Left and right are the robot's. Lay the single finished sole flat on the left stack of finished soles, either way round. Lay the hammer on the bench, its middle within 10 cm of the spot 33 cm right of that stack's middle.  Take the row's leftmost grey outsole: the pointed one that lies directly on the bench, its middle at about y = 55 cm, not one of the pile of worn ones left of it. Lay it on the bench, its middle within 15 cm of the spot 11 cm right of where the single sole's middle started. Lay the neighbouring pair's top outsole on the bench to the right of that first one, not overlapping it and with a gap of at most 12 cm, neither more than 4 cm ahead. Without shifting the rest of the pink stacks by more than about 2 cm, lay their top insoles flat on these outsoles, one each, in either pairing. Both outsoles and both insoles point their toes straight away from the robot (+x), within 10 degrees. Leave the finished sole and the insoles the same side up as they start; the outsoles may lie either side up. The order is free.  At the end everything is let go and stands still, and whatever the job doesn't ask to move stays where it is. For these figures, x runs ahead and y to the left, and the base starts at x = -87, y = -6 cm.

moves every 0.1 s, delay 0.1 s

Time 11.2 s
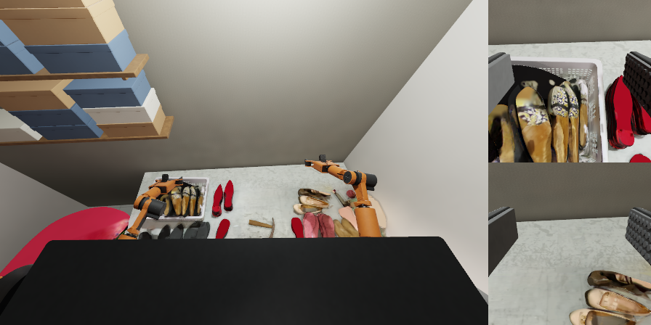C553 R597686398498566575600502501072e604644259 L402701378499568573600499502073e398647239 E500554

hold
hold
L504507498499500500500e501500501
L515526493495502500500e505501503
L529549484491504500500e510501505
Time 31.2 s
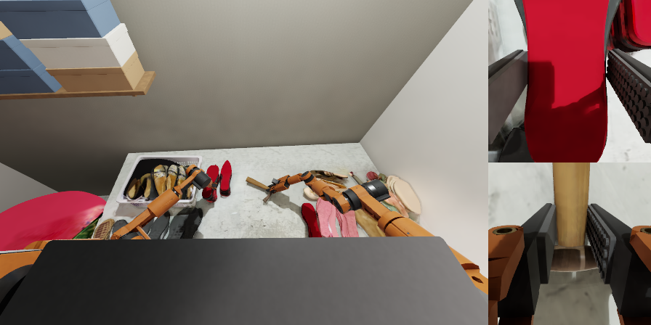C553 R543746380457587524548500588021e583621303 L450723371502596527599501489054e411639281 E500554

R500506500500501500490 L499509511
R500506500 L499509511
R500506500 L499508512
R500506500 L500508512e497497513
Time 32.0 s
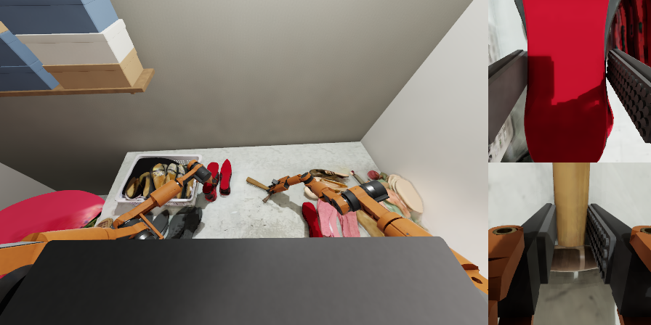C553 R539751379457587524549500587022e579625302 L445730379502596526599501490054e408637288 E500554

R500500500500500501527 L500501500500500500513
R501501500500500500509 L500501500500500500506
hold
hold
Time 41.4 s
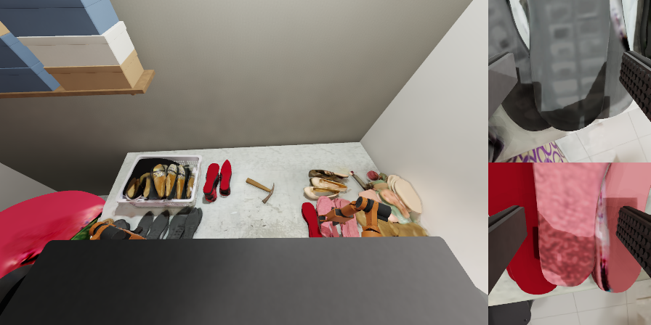C553 R616735320501600507599500486062e596648240 L372740300503600508593500463069e358633222 E500554

R499504498 L500505500
R499504498 L500505500
R499504499 L500505500
R499503499 L500504501
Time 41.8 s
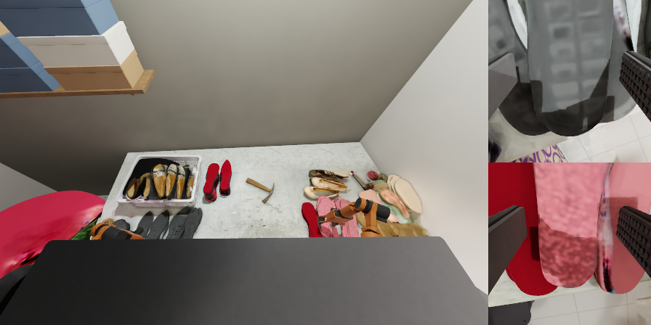C553 R616736319501600507599500486062e595648239 L372742300503600508593500463069e358633222 E500554

L501502501
hold
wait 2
R500503500 L500503501
R500506500 L500506502
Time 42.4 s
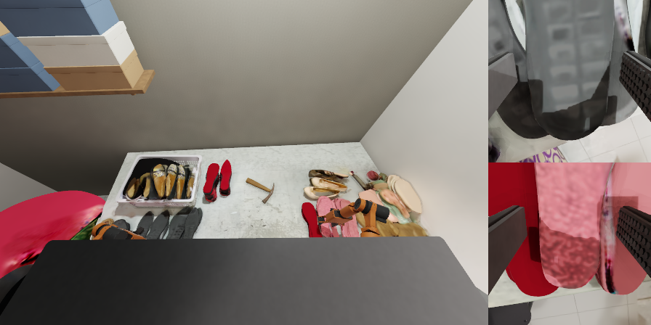C553 R616737319501600507599500486062e595648239 L372743301503600508593500463070e359633222 E500554

R499507500 L501510502
R499507500 L501513501
R500505500 L500511500
R500502500500500500494 L500505501500500500494
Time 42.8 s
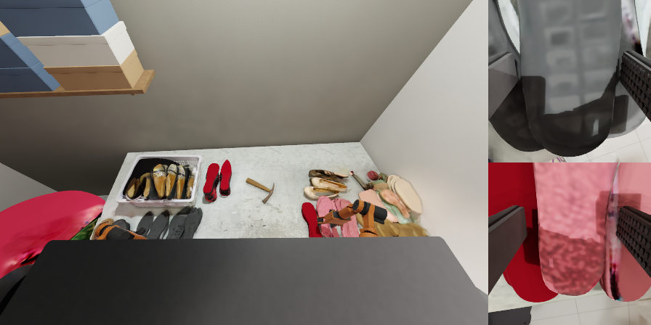C553 R615740319501600506599500486062e595648239 L372747301503600508593500463070e360634224 E500554

R500501500500500500494 L501501501500500500494
R500500500501500500489 L500501500500501500494
R500500500501500500489 L500501500500500500489
R500501499500500500489 L501500500500500500489
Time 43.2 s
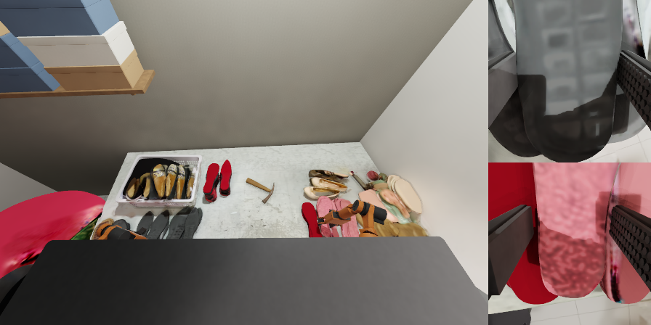C553 R615740319501600507599500486051e595648239 L372748301503600508593500463064e361635224 E500554

R500501500500500500489 L499500500500500500494
R500500500500500500489 L499501500500500500494
R500500500500500500494 L500501500500500500494
R500500500500500500494 L501500500500500500504
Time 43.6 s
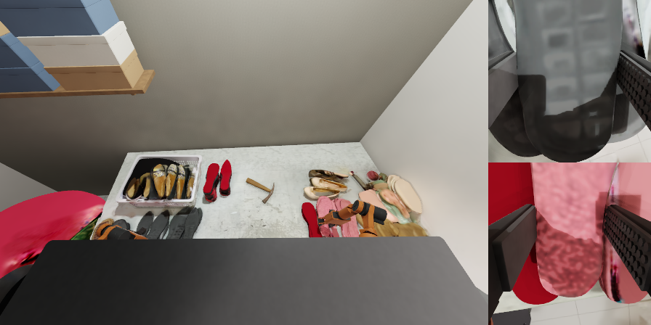C553 R615740319501600507599500486047e595648239 L372748301503600508593500463064e360634224 E500554

R500486500500500500494 L500479500
R500471500500500500504 L500459499
R488460499500496500500 L500452487500492500500
R476454500500491500500 L499453474499484500500
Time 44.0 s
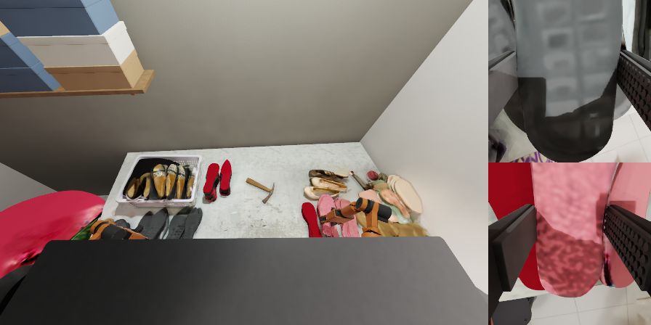C553 R615731319501600507599500487047e595648238 L373737301503600508594500465064e358632220 E500554

R471460500500490500500 L501460464500482500500
R470468499500491500500 L500469455500482500500
R483483500500495501500 L500485469499490500500
R496496500 L500497491
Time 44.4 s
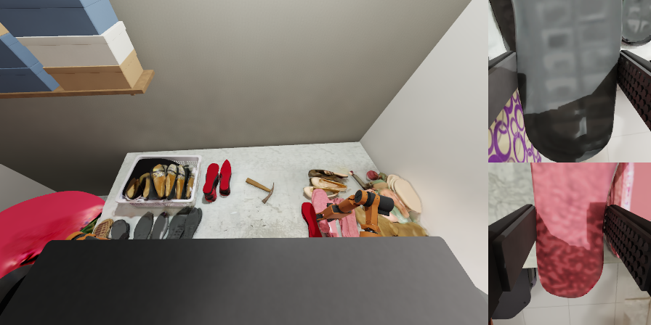C553 R603716319499600507600501500047e592648238 L373721286501600508599500489064e361629204 E500554

hold
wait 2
L508503499e504503501
L527511497498502499500e514511504
L551518497497504499500e527521509
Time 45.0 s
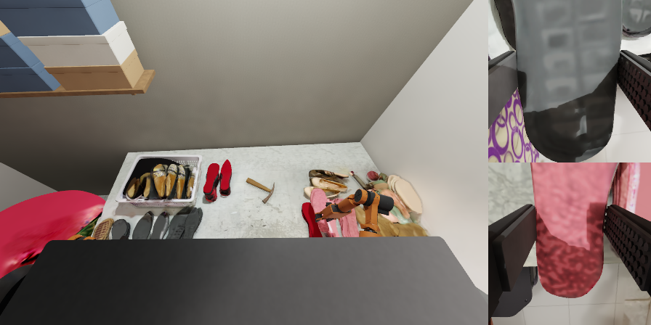C553 R602715318499600507600501501047e592648238 L375722285500600507599501490064e364630203 E500554

L571518502499505500500e539526512
L586512509501507499500e546528516
L590502517503508499500e549526519
L585493520505507499500e547522519
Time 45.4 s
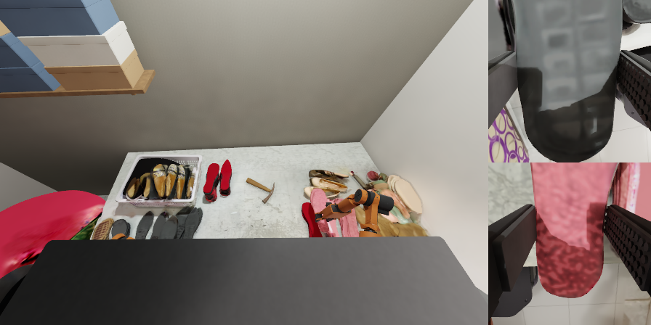C553 R602715318499600507600501501047e592648238 L406728286502600506598500481064e379640208 E500554

L570488520506506499500e538515516
L542490515504503499500e524509511
L517496506e510504505
L503500501
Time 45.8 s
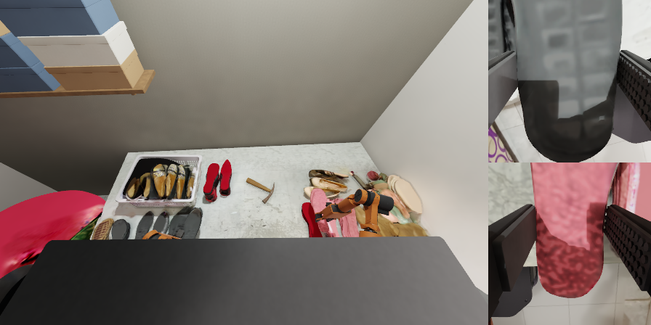C553 R602715318499600507600501501047e592648238 L431724293504599513597500474064e393646214 E500554

hold
hold
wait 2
L506502501e503501502
L521509503499498499500e511504509
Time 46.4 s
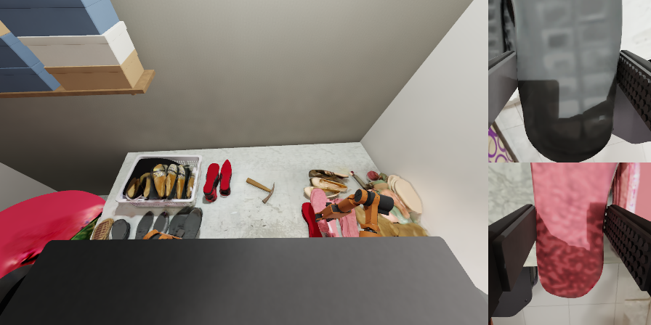C553 R602715318499600507600501501047e592648238 L431724293503599513597500474064e394646215 E500554

L541517507499496497500e521507517
L559521511499495496500e529508524
L574522513499495495500e537508531
L583519515500496495500e542506535
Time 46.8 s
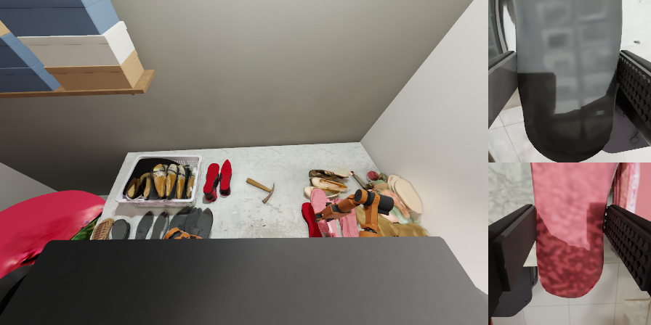C553 R602715318499600507600501501047e591648238 L451732296507599511598495482064e403649222 E500554

L587514516500496496500e545503539
L586509517501497496500e545499540
L580504518503498497500e542496538
L570500516504498498500e538493534
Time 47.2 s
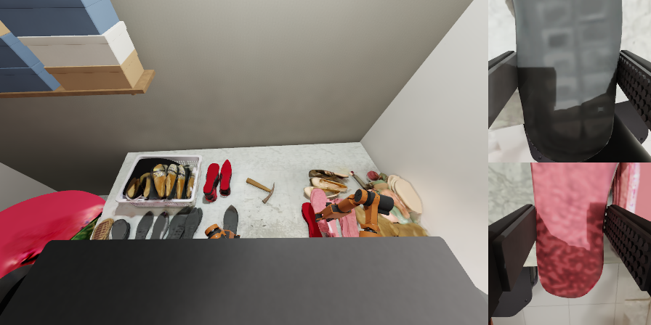C553 R602715318499600507600501501047e591648238 L487738303512598513599489488064e421649238 E500554

L557496515504499498500e533492528
L541496512503499499500e525492522
L523498507e515495513
L508499503e505498505
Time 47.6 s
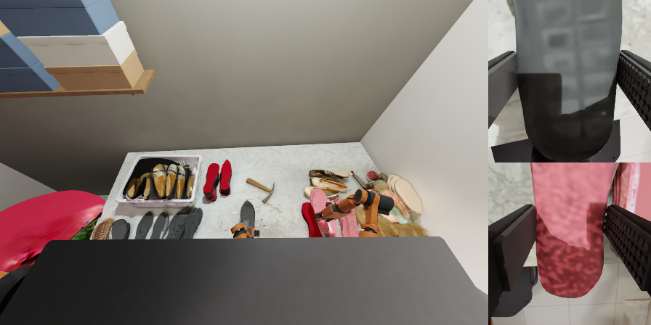C553 R602715318499600507600501501047e591648238 L509737308514597518599488490064e434646249 E500554

L502499501
hold
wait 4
L502506500
L504512500500500501500
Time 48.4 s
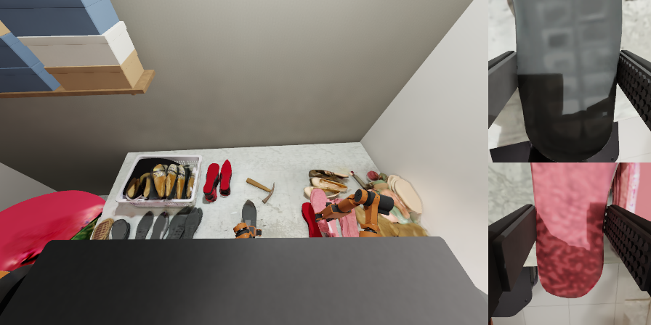C553 R602715318499600507600501501047e591648238 L511737309514597518599488490064e436646250 E500554

L504514500
L504513500501500502500
L503513500
L504511500500501502500
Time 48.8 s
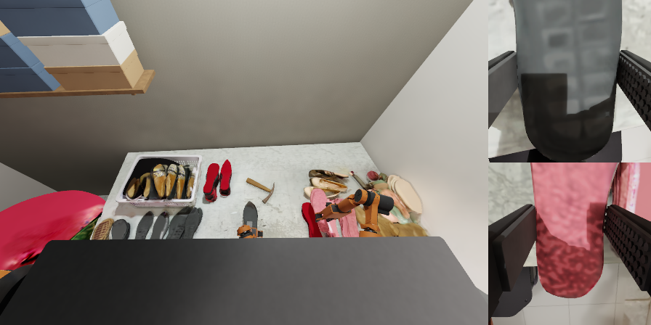C553 R602715318499600507600501501047e591648238 L512742309512598519599490490064e439645252 E500554

L504512500
L504513500500500501500
L504513500
L504513500500500502500
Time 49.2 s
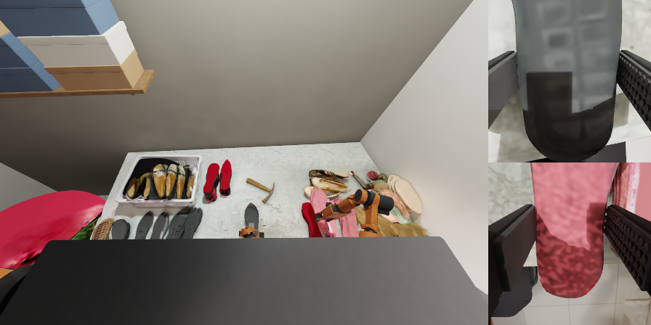C553 R602715318499600507600501501047e591648238 L514748308510598519599492489064e443643255 E500554

L504513501e512493512
L504511500500500502500
L502505501500500501514
L502500502500501500508
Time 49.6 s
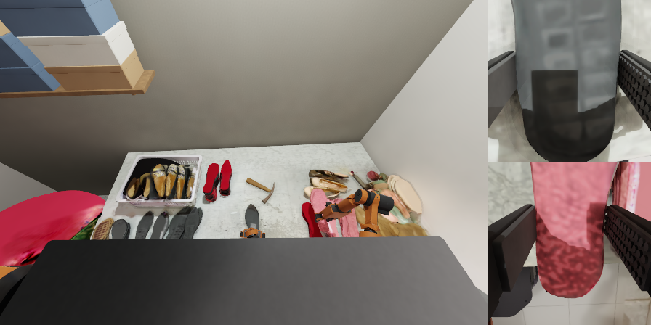C553 R602715318499600507600501501047e591648238 L515752309507598519599495490065e446640259 E500554

L501500500500500500507
hold
hold
hold
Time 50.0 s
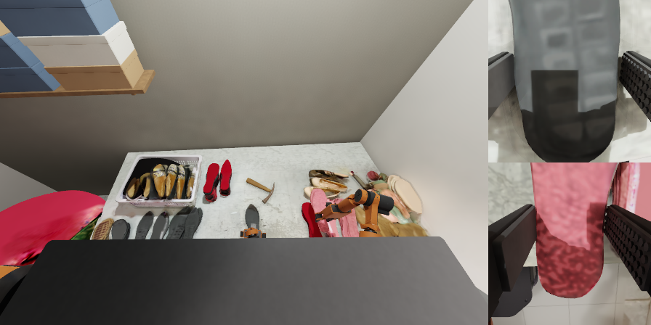C553 R602715318499600507600501501047e591648238 L516752309507598519599495490070e446640260 E500554

hold
L500488500
L500476500
L486465500499499501500e486510480
L475455501497498501500e482512479
L465460502497497501500
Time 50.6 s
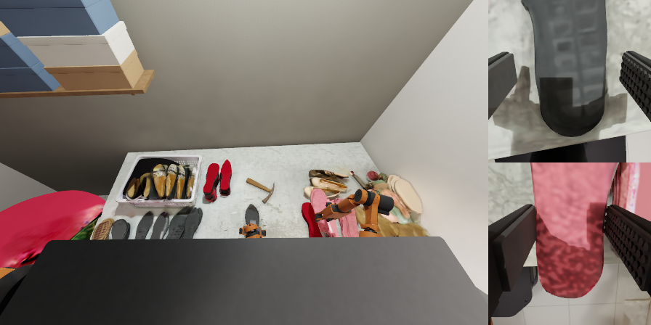C553 R602715318499600507600501501047e591648238 L513739310507598518599495490070e442643256 E500554

L457468503497497501500
L454470503497498501500
L453470503497498502500
L455470504497497501500
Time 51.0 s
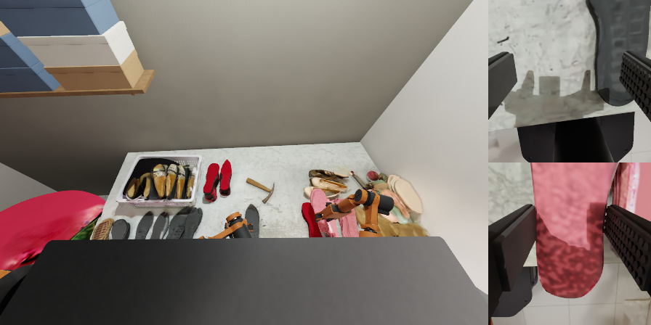C553 R602715318499600507600501501047e591648238 L494724311504599514600497494070e430647252 E500554

L454470504497497501500
L453471504497498502500
L454470504497498502500
L455470504496498502500
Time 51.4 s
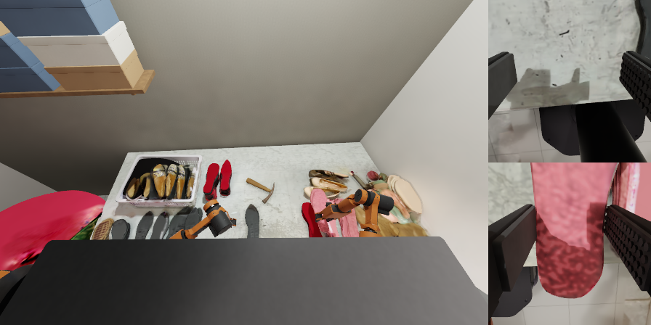C553 R602715318499600507600501501047e591648238 L474711312501600509600499498070e420648253 E500554

L456470503496498502500
L476483502
L495497500
hold
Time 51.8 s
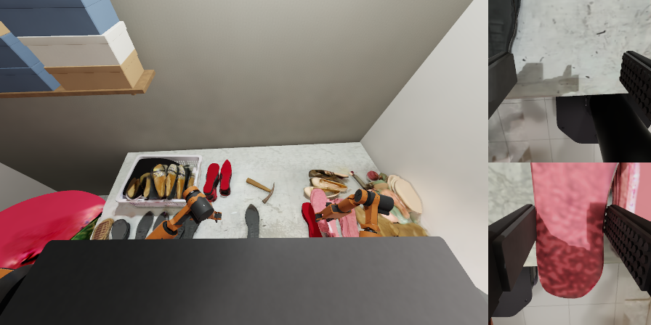C553 R602715318499600507600501501047e591648238 L460702314499600505600501500070e414648256 E500554

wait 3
L498501501e499501499
L493505504e498501498
L486510507499500499500e496501496
L479514509498500499500e495501495
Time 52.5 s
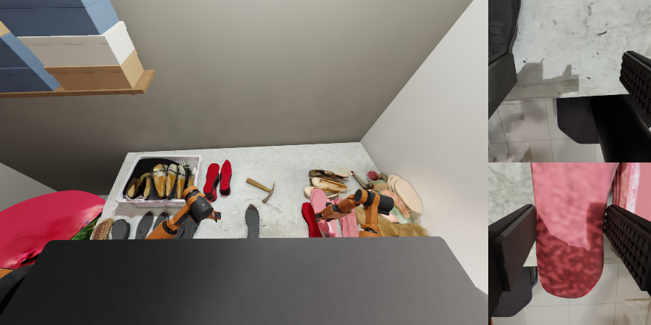C553 R602715318499600507600501501047e591648238 L459703315500600505600500500070e414648255 E500554

L472517510498501499500e494501494
L465520511498501499500e492501492
L458523511498500498500e492501491
L451525510498499498500e492501489
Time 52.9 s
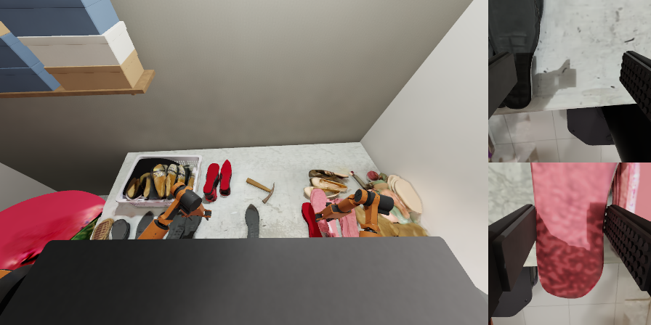C553 R602715318499600507600501501047e591648238 L445711320502600502600498498070e411649252 E500554

L444527508498498498500e492501489
L440527504e492501488
L436526500501499499500e492500486
L432525495e492500485
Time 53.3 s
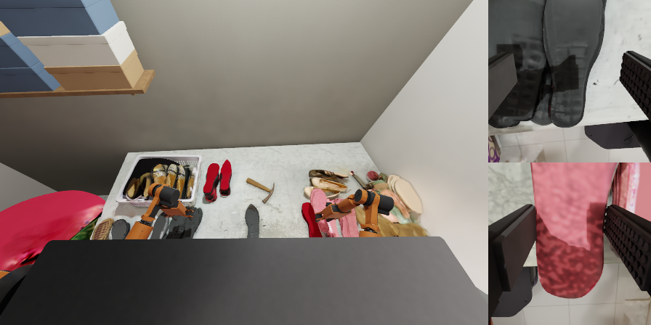C553 R602715318499600507600501501047e591648238 L420722323504600500600496498070e408649247 E500554

L431523490501498499500e493500487
L430521486502497500500e494500486
L432519482503498501500e496499486
L435516478503498502500e497499487
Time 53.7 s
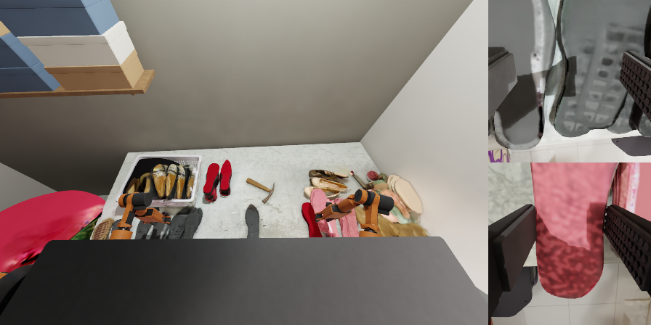C553 R602715318499600507600501501047e591648238 L390732318505600503600495499070e405649241 E500554

L442513476503498502500e497499489
L447511476502497502500e497499491
L454508477502497502500e498499493
L464506480502499502500e499500493
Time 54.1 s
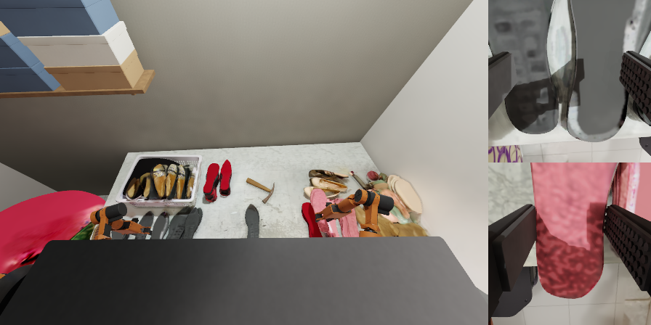C553 R602715318499600507600501501047e591648238 L366737308502600507600498501070e404648236 E500554

L474504485501499502500e499500495
L486502492e500500498
L495501497e500500499
hold
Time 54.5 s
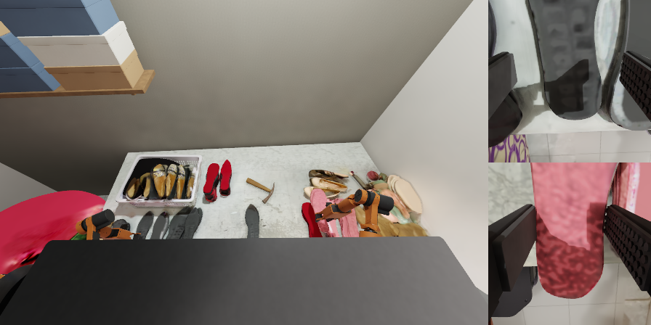C553 R602715318499600507600501501047e591648238 L356739302500600508600500502070e403648235 E500554

hold
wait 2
R490506500499500500500e495500501
R461520498497499500500e482500500
R425533495496497501500e466498499
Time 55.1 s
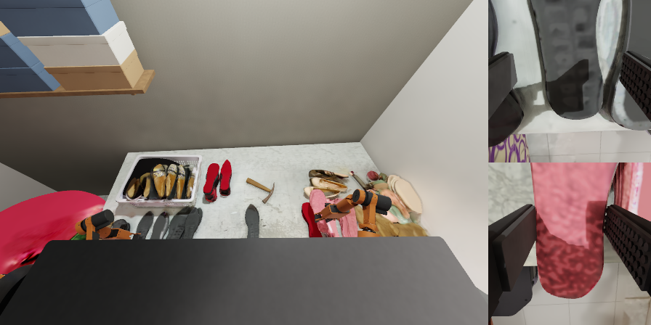C553 R599718318499600505600501500047e589648238 L356739302500600508600500502070e403648234 E500554

R397540490496494501500e455496498
R381537485497492500500e450493497
R378527482499490499500e449490497
R389517482502489499500e454488496
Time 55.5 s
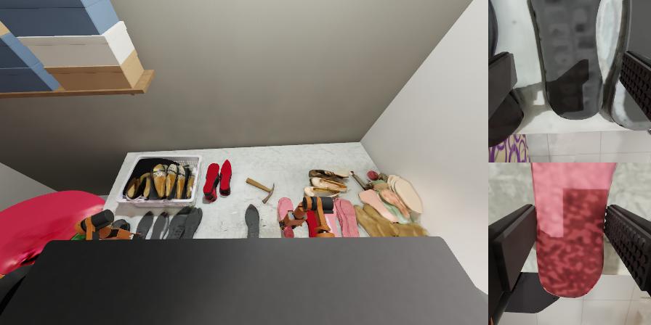C553 R554733313499600500600501509047e572646237 L356739302500600508600500502070e403648234 E500554

R411508484504491499500e464489495
R444502490503494500500e478493496
R479500497e491497499
R497500500
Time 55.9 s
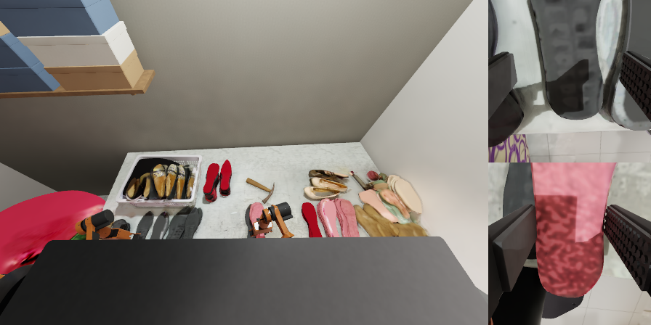C553 R523736307500600504598499520047e558642236 L356739302500600508600500502070e403648234 E500554

hold
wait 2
R498504500 L500504500
R495506500 L500507501
R495506500 L500508501
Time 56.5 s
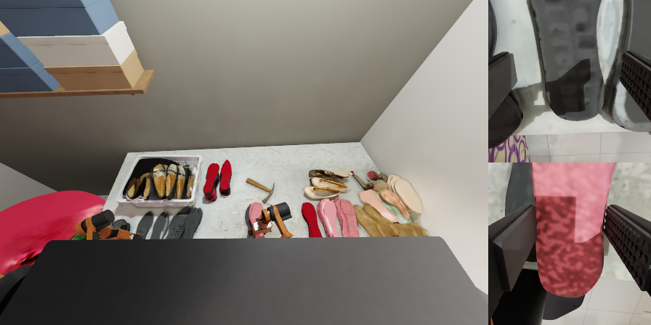C553 R522737307500600504598499520047e558642236 L356740302500600508600500503070e403648235 E500554

R495505500e512506508 L500507501
R496504500e515507510 L500506501
R497504500 L500506501500499500500
R497504500 L500505501
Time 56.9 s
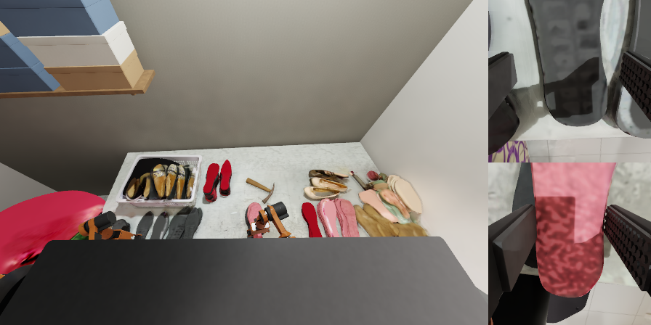C553 R520739308500600505598499520047e561643239 L356743302500600508600500503070e403648235 E500554

R497504500 L500505500
R497504501e510504508 L500505501
R497503500e512505509 L500504501
R498503500 L500504501
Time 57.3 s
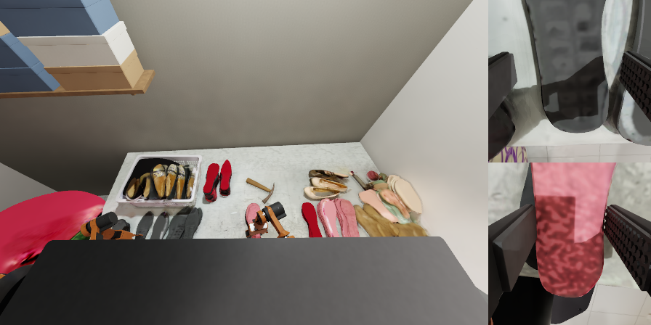C553 R518741308500600505598500520047e562644241 L356745302500600508600500503070e403648235 E500554

R498504500 L500505501
R497503500 L500505500
R497503500 L500504501
R497504500e508503508 L500504501
